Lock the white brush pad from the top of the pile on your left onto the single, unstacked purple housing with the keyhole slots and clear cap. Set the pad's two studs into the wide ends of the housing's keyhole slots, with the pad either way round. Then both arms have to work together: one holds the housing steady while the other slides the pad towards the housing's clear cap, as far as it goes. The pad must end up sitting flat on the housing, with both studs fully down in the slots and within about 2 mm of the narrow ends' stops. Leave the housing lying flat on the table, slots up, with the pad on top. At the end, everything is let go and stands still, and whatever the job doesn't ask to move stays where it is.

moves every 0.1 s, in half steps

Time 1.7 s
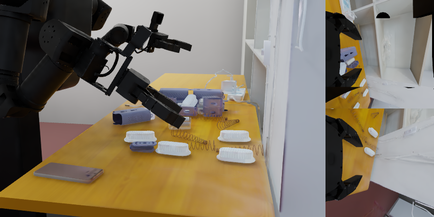C514 R514561453582557501502498400108e396556487 L526531625586526455454500411108e397549652

R492502520500496500500 L505508483506506502500
R485506539500492500500 L511518468512514507500
R473510573502484501500 L515530450520524510491e550474582
R465514594502480501500 L517536440526530510491e570462596
R456516612500476500500 L512546436531538514486
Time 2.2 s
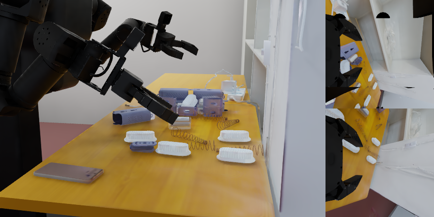C514 R509562468582557510514497401108e387555491 L529537614573540445437509423101e408542667

R452520623502474501500e413484520 L513546439531544514489
R448522628504474501500e411476514 L509544450532546512488
R446520621502474501500 L506544457530546512492
R447520625502474501500 L502540467528546511490
R449522626502474501500 L500540472528548511492
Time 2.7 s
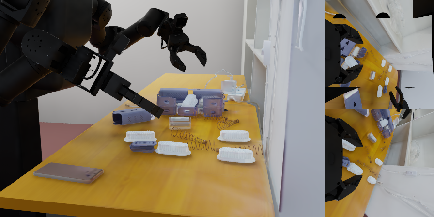C514 R498566496578556527534498406108e369551495 L530547603545561435412517456087e432526685

R448520628502474501495e433460485 L497540480528548511490
R447520625501474503495e443460471 L494538487526548510493
R444520626501472503494 L494534489522544509491
R468512578502484501500 L497524501515526506493
R467514579502484501500 L496524505517530507495
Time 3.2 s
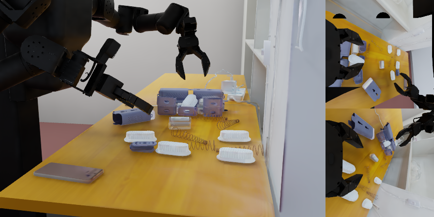C514 R487570524571556544552500415102e357543492 L528555599514576437401515496074e453502690

R460514602500478500500 L487528499522544511493
R445518629504472501500 L490526492522552511495
R448516628502472501500 L494518489517546507493
R446518627502472501500e517504474 L494518500515540506495
R453514615502476501500 L495514502510530506495
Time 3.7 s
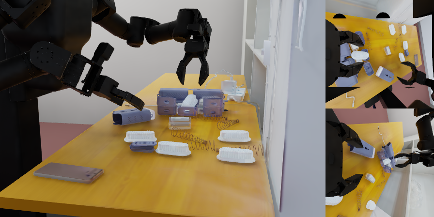C514 R475574555560555559570499429101e357541486 L524563599483587454409503540066e467515678

R458512602502478501500 L497510501507522503500
R469508580502482501500 L497506501506514502500
R477508560500486500500 L498504499504508501500e513484499
R486506535500492500500 Le509478506
R491504522 L503500503
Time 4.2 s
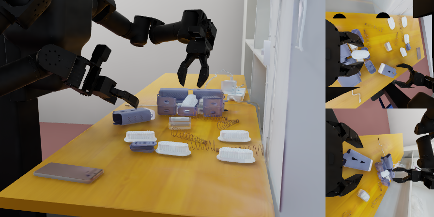C514 R468576571552555566579500438101e361544485 L523564599477588459413500549064e471514675

R497502507
hold
hold
hold
R500510500500504500500 L497510497514496497500
R501520498500508500500 L495520491530492495500
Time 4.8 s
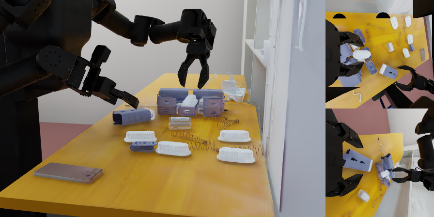C514 R469577571553554565577500437101e360543486 L524566600480592466411497546064e472514675

R497534501500510500500 L488530482536494495500
R497542501500508500500 L488540480536494495500
R496542500 L487544484522496498500e523494481
R496534499 L489544489509498499500e511490494
R498514484500506500486 L497536503
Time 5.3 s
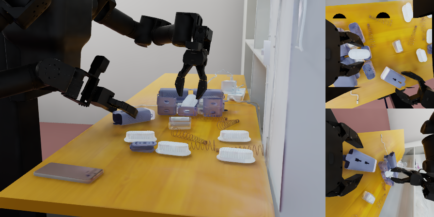C514 R468585571557554562574500433101e357541487 L522576597484598485409491541064e477515669

R494502472499512502486 L496530500
R491498469499512502481 L498518499
R492498471500512500487 L498512499
R494500483500506500460 L498506499500502500460e506486502
R495500496500502500460 L497504501500500500460e505486504
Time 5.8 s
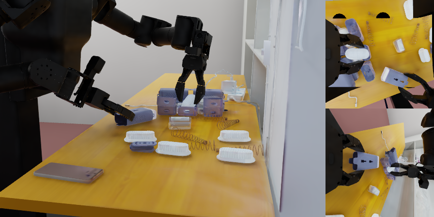C514 R467585565561554557568500427076e352537487 L521579597484598485409491541047e477514669

R501498498500500500460 L501498503502500501460
R500498500500500500460 L500500500500500500463
R500498500500500500460 L500500500500500500463
L500500500500500500463
L498486499
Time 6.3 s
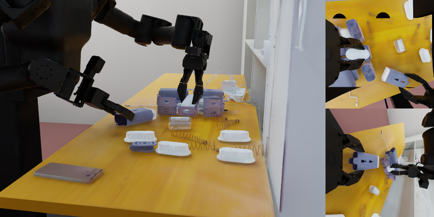C514 R467585565561555557568500427076e352537487 L521579597484598485409491541038e478513670

L498472499
L503444499
L504422500
L495412491491510501490e508458512
L484414485481520503490e502458518
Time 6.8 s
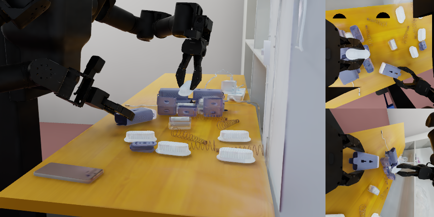C514 R467584565562555557568499427076e352537487 L519563595480596482412490546038e479508671

L494450493489514500490
L503484499
hold
hold
L483500489497504501490
L461502478495506502490
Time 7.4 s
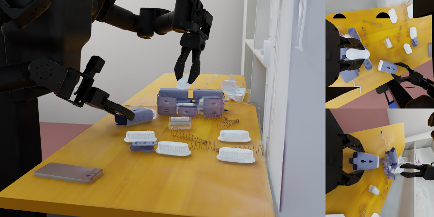C514 R467584565562555557568499427076e352537487 L516559593479595479414492551038e479506672

L432504460490510505490
L412504451488514504490
L395506440485518505490e491504507
L382508434485520505490e496508500
L379512436487520506490
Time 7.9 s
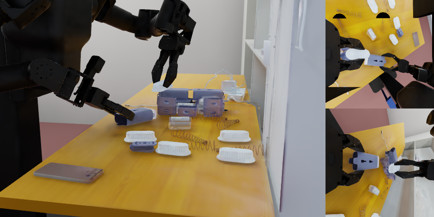C514 R467584565562555557568499427076e352537487 L492560579472591471422496563038e477508673

L376516432484520507490
L390524440487518506490
L404530450489516506490
L434540466492510503490
L458550481497504503490
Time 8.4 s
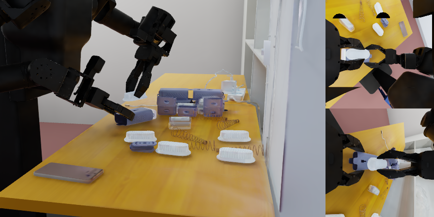C514 R467584565562555557568500427076e352537487 L470568566465587465431501572038e477516669

L475542492
L486530497
L496516499
L498510499
L498504499
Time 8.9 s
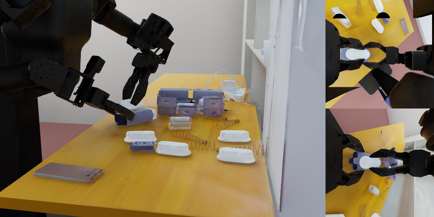C514 R467584565562555557568500427076e352537487 L468573565464587466431500573038e476518669

hold
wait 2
L496508500
L491512501497500501490
L490510503
L495508502
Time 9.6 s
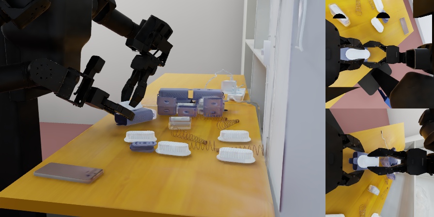C514 R467584565562555557568500427076e352537487 L466575565464586465431501573038e475518670

L497508501
L500510500
L502510501
L500510500
L500512500
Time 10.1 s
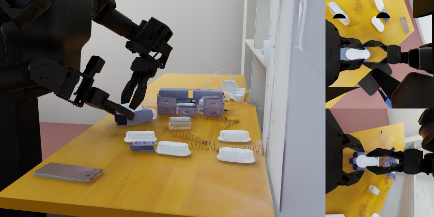C514 R467584565562555557568500427076e352537487 L466577565464586465431501573038e474519670

L500508500
hold
hold
hold
L506502507
L511502511
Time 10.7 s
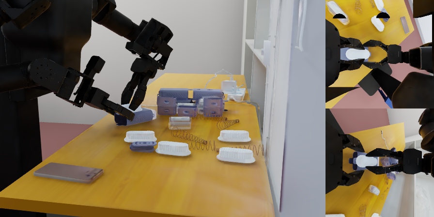C514 R467585565561555557568500427076e352537487 L466577565464586464432501573038e474519670

R500500500 L516504515
R500502500 L519504516
R496506499 L522506515503496499490
R493510497499500504490 L523506511504494500490
R491514496 L524508509503492497490
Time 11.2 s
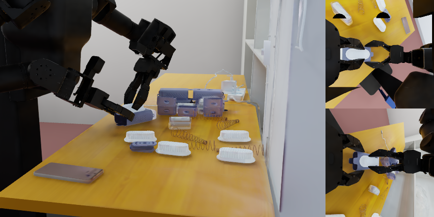C514 R467585565562554557568500427076e351537487 L469577568463586464431501573038e473518672

R491516496 L528508511504492495490
R489520496498498506490 L527508513504492495490
R487522495496498505490 L534510513504492495490
R486522492496498505490 L534510513506492496490
R486524492495498507490 L535510514506490496490
